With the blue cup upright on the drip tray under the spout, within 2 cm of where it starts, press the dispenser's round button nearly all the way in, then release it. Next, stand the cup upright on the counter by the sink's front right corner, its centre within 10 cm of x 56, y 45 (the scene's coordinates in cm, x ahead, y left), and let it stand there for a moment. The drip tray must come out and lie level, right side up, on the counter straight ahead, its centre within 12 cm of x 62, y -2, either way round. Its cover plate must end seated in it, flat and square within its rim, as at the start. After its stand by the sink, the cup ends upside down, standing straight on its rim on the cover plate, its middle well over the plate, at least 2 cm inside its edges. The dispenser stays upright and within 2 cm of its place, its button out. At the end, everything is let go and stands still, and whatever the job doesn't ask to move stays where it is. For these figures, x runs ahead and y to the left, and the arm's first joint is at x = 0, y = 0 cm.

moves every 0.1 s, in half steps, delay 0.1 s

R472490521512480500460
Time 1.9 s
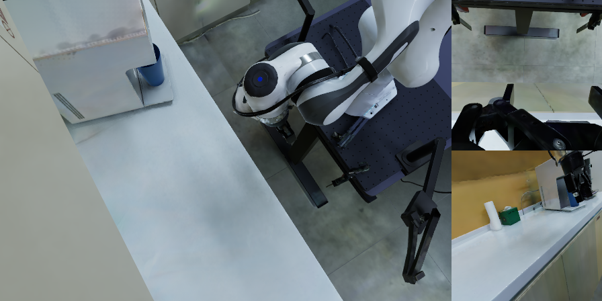C574 R538738338525596511552497414088e617626386

R447478541524460502460
R422466557534442501460
R409460557539436499460
R404458556540434497460
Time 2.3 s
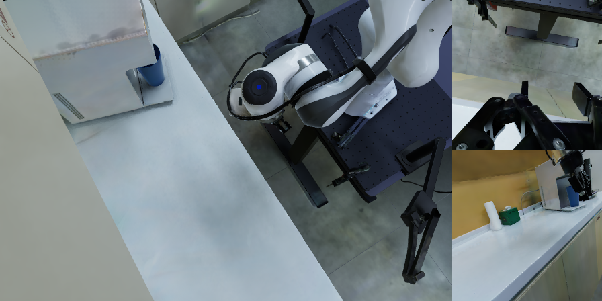C574 R532735346519595526567507426052e614626385

R402460555542432498460
R403460558542432498465
R405458559542432498480
R408456558540432497492
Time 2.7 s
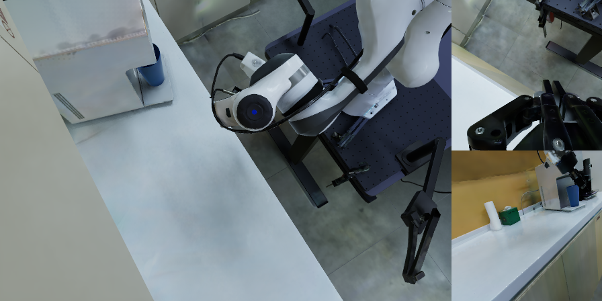C574 R517730355504587550588521457005e608627381

R409454559539434499500
R409452559541432500500
R408456558538432501500
R409462559538432501500
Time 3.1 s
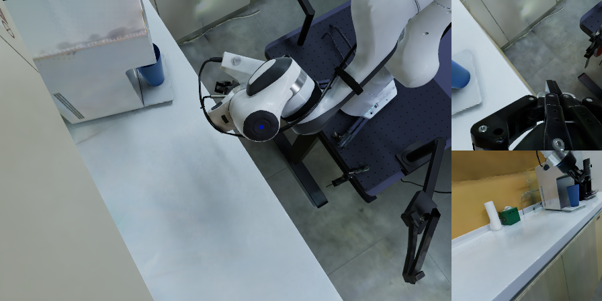C574 R503723365483574566596526495001e607627380

R413466566537432500500
R415466569537432500500
R420464572537430500500
R428458572537430500500
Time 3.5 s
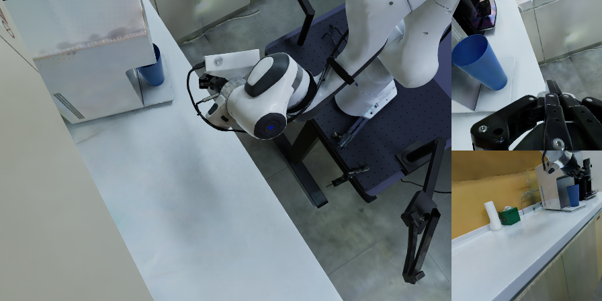C574 R487718373459558570591524533001e607627381

R433456570537430500500
R439454567537432500500
R444456563535436499500
R454460554531442499500
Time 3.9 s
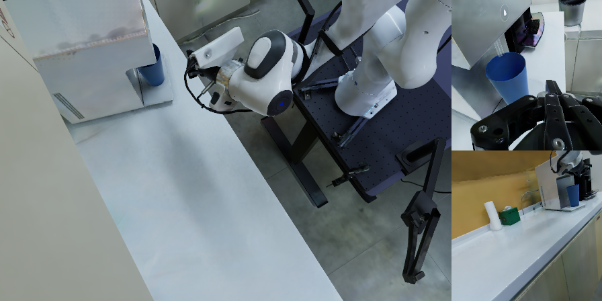C574 R472713383434544561573515567001e609627384

R459462548529448498500
R468466537524458498500
R473470531522464498500
R486474517513476501500
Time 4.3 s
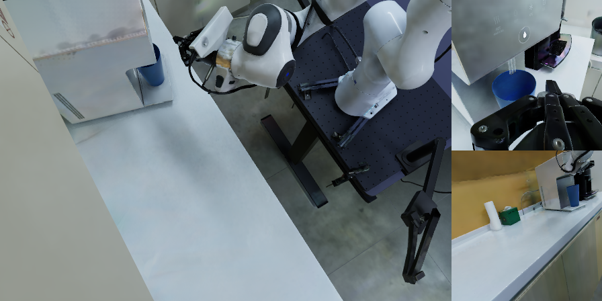C574 R464710390421537548553504585001e610627387

R493476508506486501500
R499478502503494502500
R501478498
R501480498
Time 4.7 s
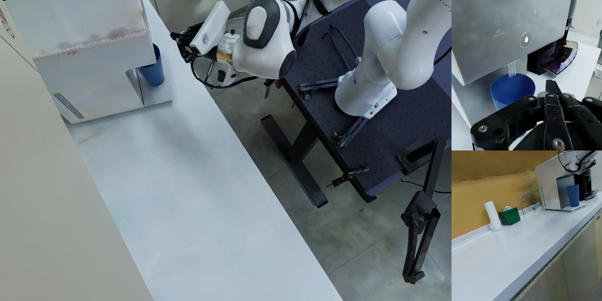C574 R462709392418535545548500588001e610627388

R501480498
R503482499
R503486499
R503490502
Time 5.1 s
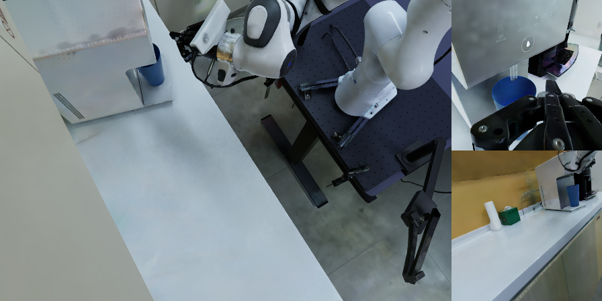C574 R462707392417534544547500588001e611627388

R503498502
R503502502
R503506502
R503506502
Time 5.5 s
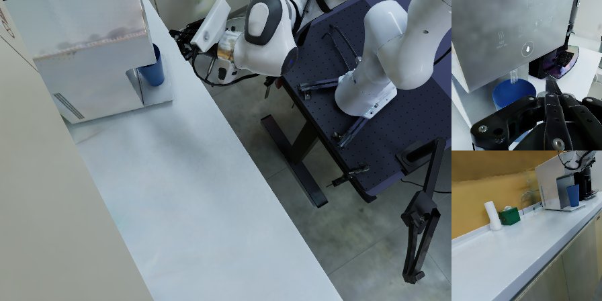C574 R462706392417534544546500589001e612626388

R503506499
R503506499
R503506499
R502504501
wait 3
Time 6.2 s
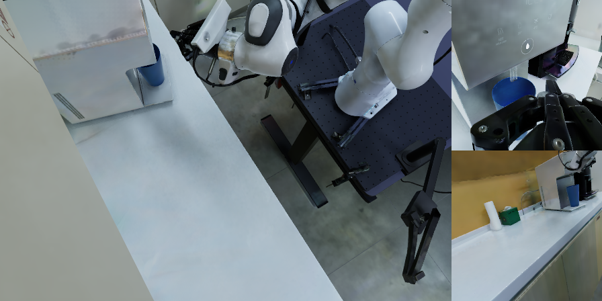C574 R463707392417534544546499589001e612626388

hold
R490492501
R480486503
R470478504
R460472505
R454472504
R450476504
R451488502
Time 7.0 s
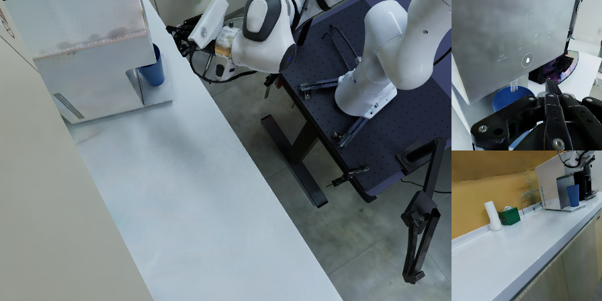C574 R460702393416532544546499589001e612626388

R453500499
R454508497496500495500
R455512495496500495500
R460512498496502495500
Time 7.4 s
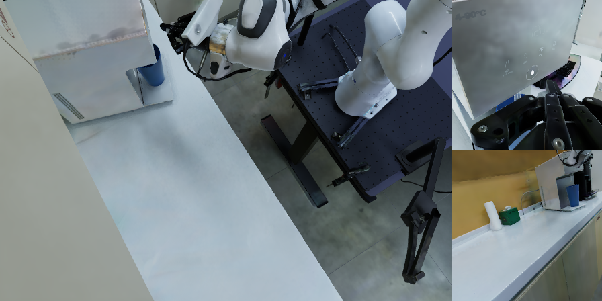C574 R457700393416532543545499589001e610627388

R466510499
R471510498
R476508498
R478508499
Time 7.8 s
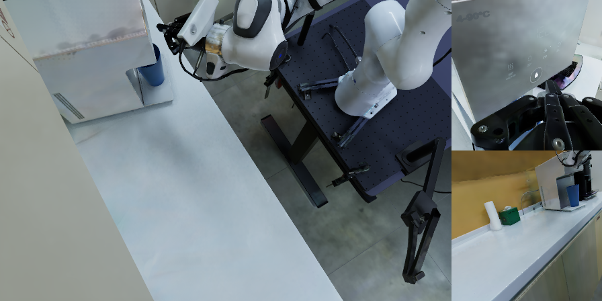C574 R455700393416533543546500589001e607627387

R478508499
R480508498
R483506497
R490504497
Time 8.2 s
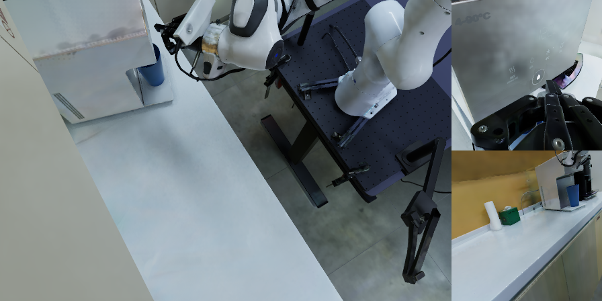C574 R453701393417534544546500589001e606627387

R497500496
R502498497
R505496498
R505496498
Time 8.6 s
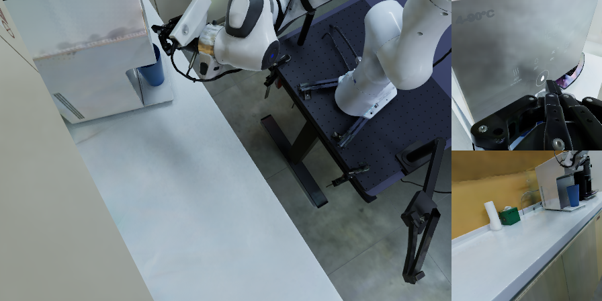C574 R451702393417535544546500589001e604627386

R507496499
R506496501
R506496501
R506496501
R506496501
R506496501
R506496501
R506498501
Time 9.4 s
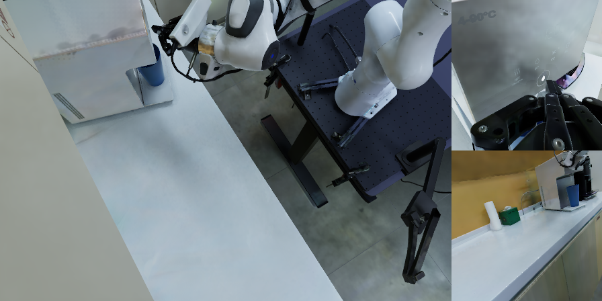C574 R451701392417535543546500589001e604627386

R506500501
R506502501
R506504501
R504504500
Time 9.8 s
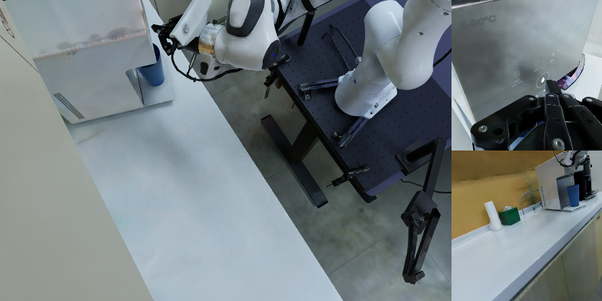C574 R451701392417534543546500589001e604627387

R504502500
hold
hold
hold
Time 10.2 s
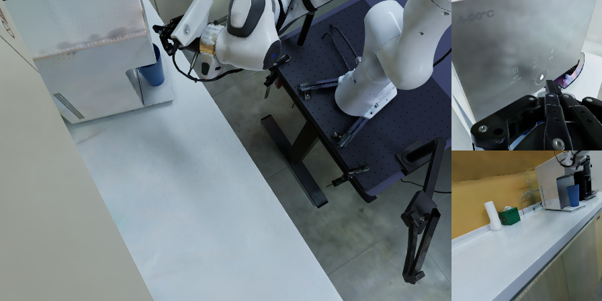C574 R452701392417535543546500589001e604627387

hold
R496500500
R491500500
R488500498
R483500497
R480500495
R475500495
R471500495
R467500493
R464500494
R464502494
R463506496
R466508495
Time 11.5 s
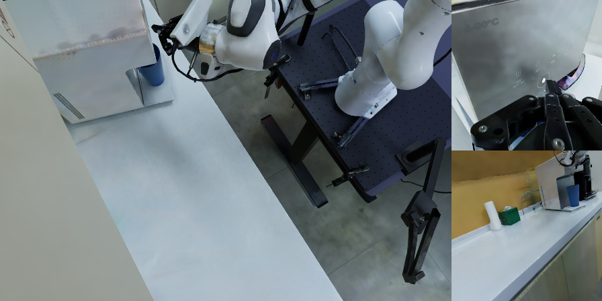C574 R452700392417534543546500589001e605627387

R468510496
R468510496
R470508497
R472508496
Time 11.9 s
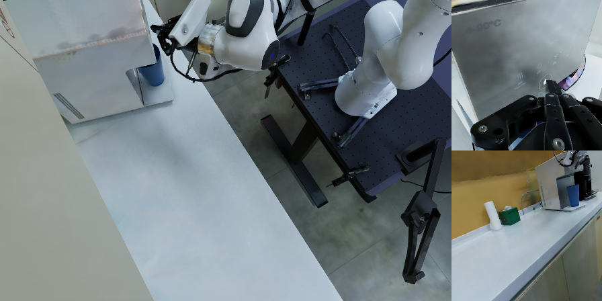C574 R451700392417534543546500589001e604627386

R477506496
R478504494
R478504494
R478502494
R506502501
R536502509
R549502511
R553514484502498501540
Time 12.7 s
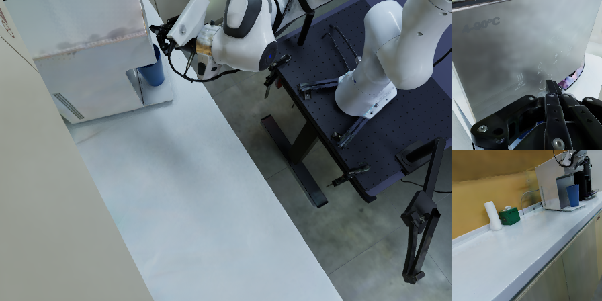C574 R450701392417535544547500588001e603627386

R557522456502498501540
R557524436503498504540
R555542435502498508540
R500500500500500500540
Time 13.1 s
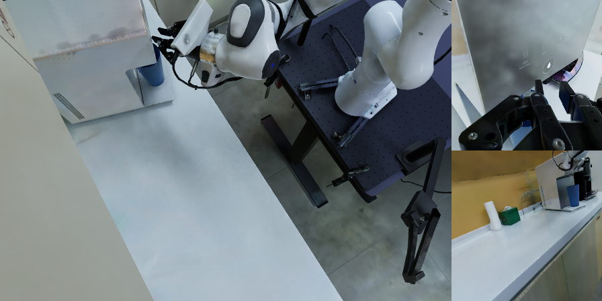C574 R453705391418535546548497588033e603627386

R500500500500500500540
R498498487499498502536
R498498476499494502523
R495496465499492502511
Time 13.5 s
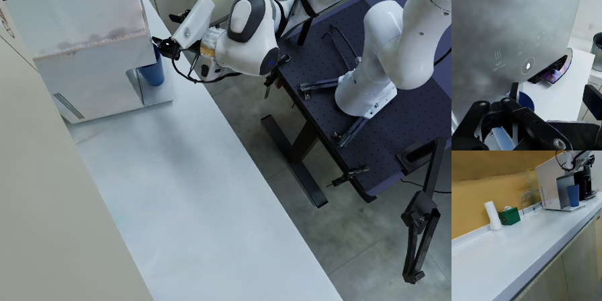C574 R455706396421535550552496585082e604627386

R495492460499490502500
R497492460499490502500
R499492461499490502500
R501492462499490502500
R503490463499490502500
R504490463499490502500
R506490464499490502500
R506490464499490502500
R509490464499490502500
R530492471499490502500
R552494477499490502500
R557508452500486504500
R561520433500484509500
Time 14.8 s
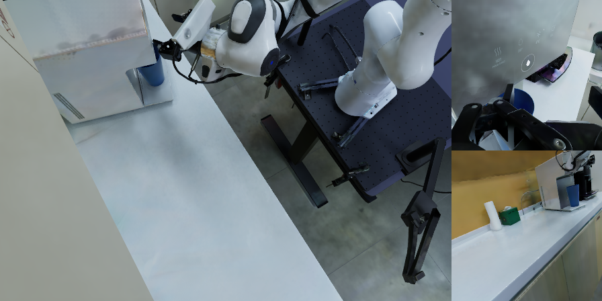C574 R455706395421536549551496586088e604627386

R563530421498484512500
R557524440498490512500
R552530444500490516500
R546536446501490519500
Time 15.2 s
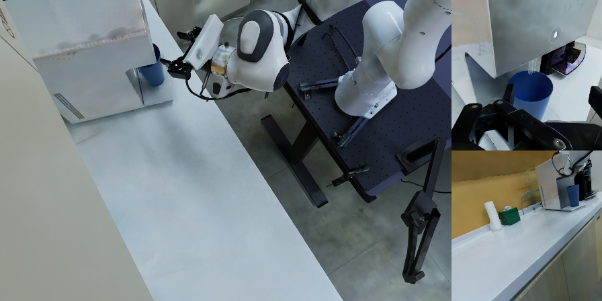C574 R459712384417534544545496589088e605627385

R544550442500490521500
R537544454500492516500
R524558470503494520500
R514570487503496523500
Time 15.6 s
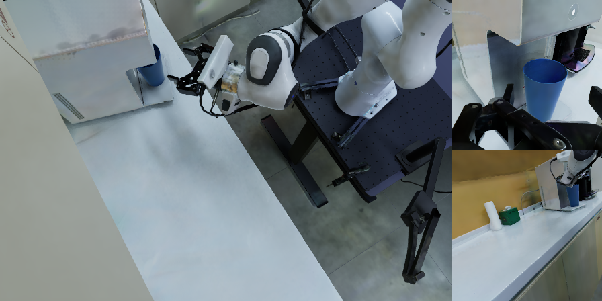C574 R463718375413527541542497591088e602627383

R510586494506496526500
R509576496503496520500
R508580493503496515500
R508578493499494513500
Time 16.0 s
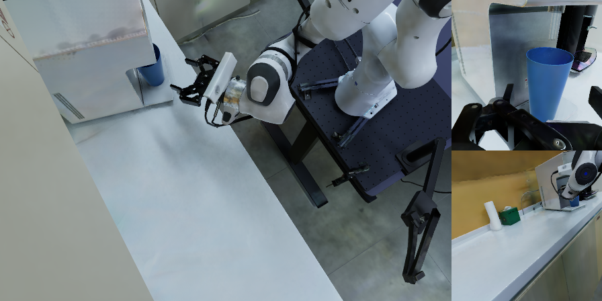C574 R462730375411518542543497590088e592630377

R506580494499494513500
R506562494497494510500
R494558499495494509500
R483548502494494506500
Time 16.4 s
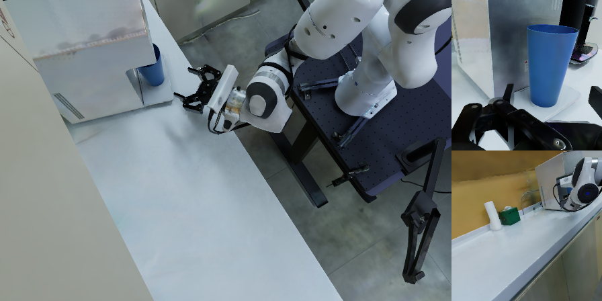C574 R463742375411514543543496590088e582634372

R478540506494494506500
R481532510494496506500
R479520513494496506500
R480508516494496506500
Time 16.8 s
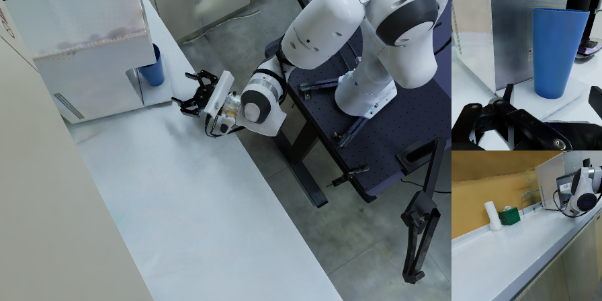C574 R460749375410513542542496591088e576638368

R480498516493496505500
R483494518493496505500
R486494517493496505500
R487496515492494502500
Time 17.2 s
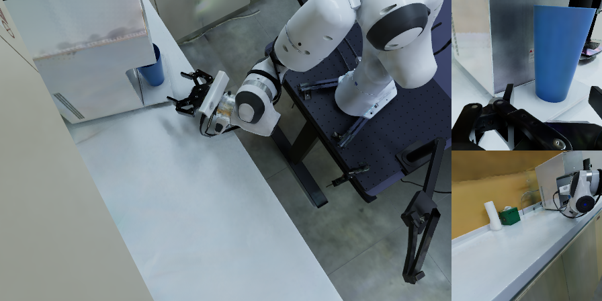C574 R456750377410512543542495590088e573640368

R488498514492494502500
R490500513490494501500
R497502510490496501500
R501502507490496501500
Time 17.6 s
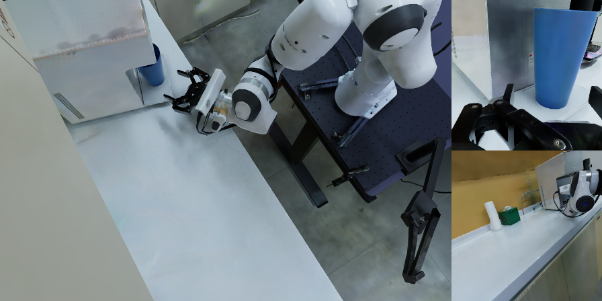C574 R454749378410511542542495591088e572641368

R504502505490496501500
R506502506490494501500
R506500506490494501500
R508500507493496501500
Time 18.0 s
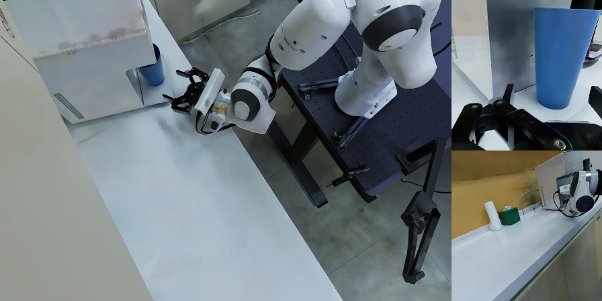C574 R453749378410511542541497591088e571641368

R509498508
R512496502
R513494498
R511492497
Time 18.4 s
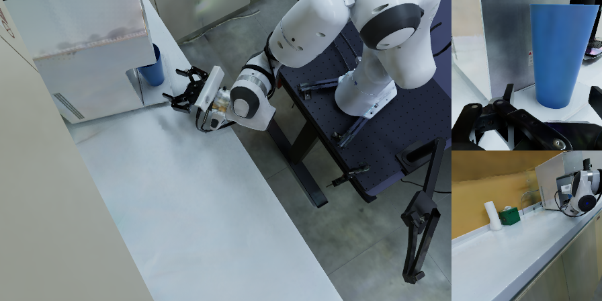C574 R453750379409512540541499591088e571641369

R508490498
R506488497
R505490498
R503494499
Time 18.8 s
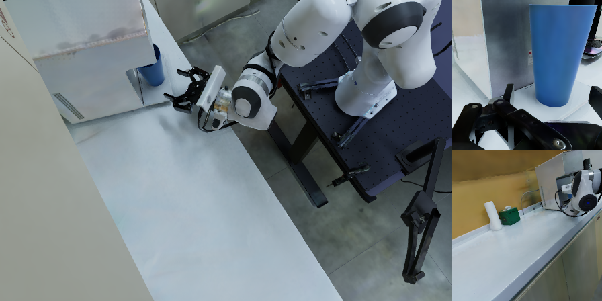C574 R454750379409512540540500592088e572640369

hold
hold
hold
hold
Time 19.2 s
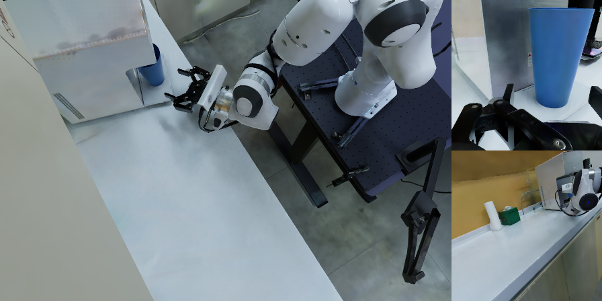C574 R454749379409512540540500592088e573640370

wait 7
R491510520503506499500
R483516539501512498500
R475516541501512498500
R466514536501510498500
R456512526501506498500
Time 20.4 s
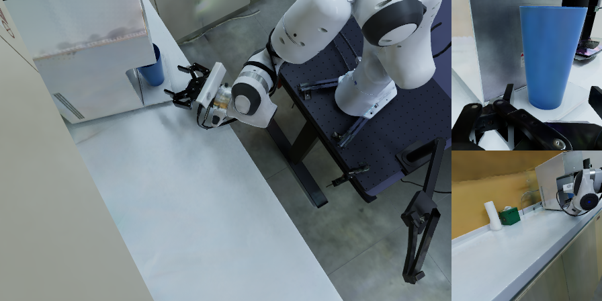C574 R453749383410512542542499591088e572640370

R450512520
R446512518
R444512519
R443512521
